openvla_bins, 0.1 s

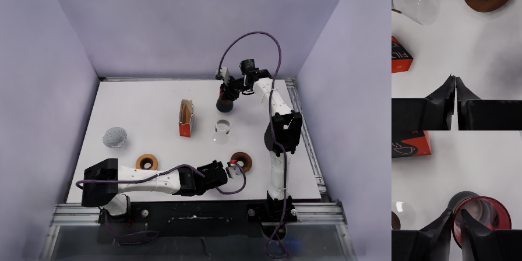R 130 -164 1027, -69 10 72, 29 -87 40, 9. L 61 155 886, 44 -23 87, 41 91 3, 0. Camera 953, 0 -51 -86

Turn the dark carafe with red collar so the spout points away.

128 129 130 128 128 128 0 129 129 129 128 128 128 0
